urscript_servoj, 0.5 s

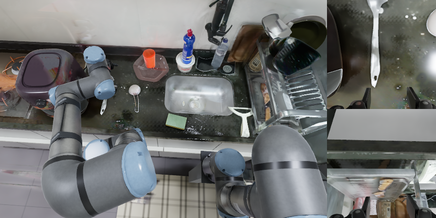R joints -177 -87 -146 -37 144 -271, 97 -586 129, 80 4 -59, -5 100 0, 54. L joints -65 -66 -136 -64 98 25, 320 323 158, 0 15 -99, 0 -99 -15, 53. Camera -125 -11 1005, 40 2 -91, 6 -100 0
servoj([-3.0890, -1.5144, -2.5544, -0.6467, 2.5076, -4.7232]) # right
rq_move(97) # right
servoj([-1.1348, -1.1530, -2.3808, -1.1109, 1.7142, 0.4384]) # left
rq_move(99) # left

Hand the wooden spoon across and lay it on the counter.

servoj([-2.9177, -1.6833, -2.6014, -0.2272, 2.4647, -4.4618]) # right
